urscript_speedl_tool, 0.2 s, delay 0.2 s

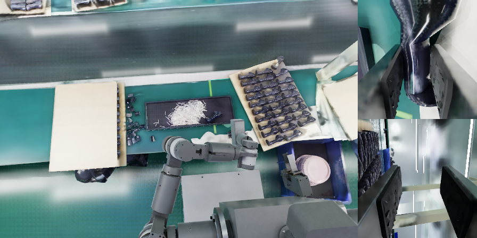R 495 1032 113, -28 -25 93, 2 -97 -25, 31. L 273 1117 238, 3 94 33, 8 32 -94, 19. Camera 1139, 0 96 27, 100 0 0

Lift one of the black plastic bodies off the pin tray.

speedl(in_tool([0.000, 0.000, 0.000, 0.00, 0.00, 0.00]), a=5) # right
rq_move(168) # right
speedl(in_tool([0.002, -0.005, -0.003, 0.03, -0.02, 0.00]), a=5) # left
rq_move(255) # left
